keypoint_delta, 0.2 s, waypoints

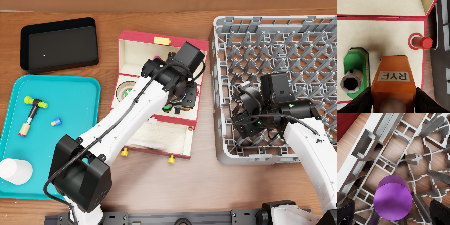R 227 785 259, -18 94 28, 85 1 52, 67. L 39 748 306, 19 96 20, 97 -16 -16, 37. Camera 907, 1 94 33, 100 -1 0

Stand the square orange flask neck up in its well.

R499507501495499499505500500 L499498496495500503505499501
